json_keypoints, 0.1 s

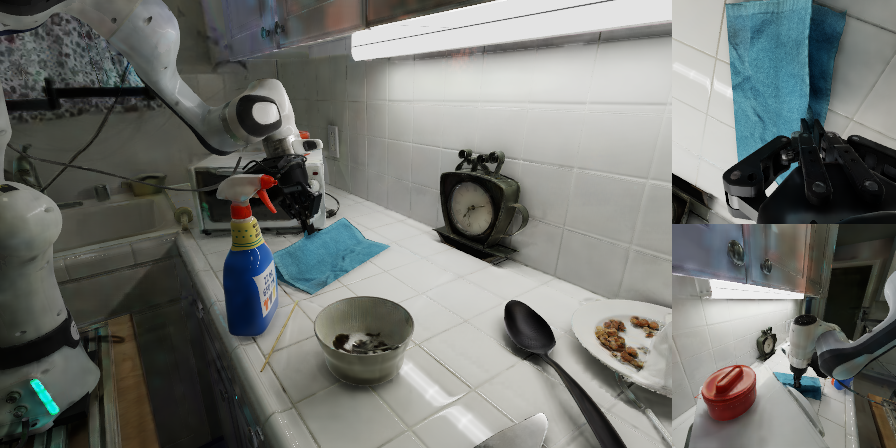R 539 95 68, 13 -25 -96, -43 86 -28, 9. Camera 250 -689 399, 39 85 -36, 90 -43 -5
{"arm": {"points": [522.6, 125.4, 183.2, 544.9, 83.0, 72.2, 532.3, 107.9, 64.0]}}

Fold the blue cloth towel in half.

{"arm": {"points": [529.5, 103.4, 149.8, 541.1, 79.8, 32.3, 532.1, 97.9, 29.5]}}
